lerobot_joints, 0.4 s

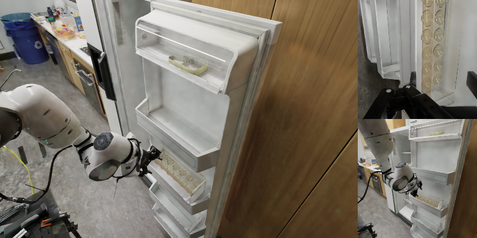R joints -8 25 7 -139 4 197 80, 613 -15 196, 53 1 -85, 85 5 53, 70. Camera 314 -539 974, 49 58 -64, 76 -65 0
{"j1.pos": -8.0, "j2.pos": 25.3, "j3.pos": 7.0, "j4.pos": -138.6, "j5.pos": 4.2, "j6.pos": 196.7, "j7.pos": 79.7, "grip.pos": 80}

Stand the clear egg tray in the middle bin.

{"done": true}
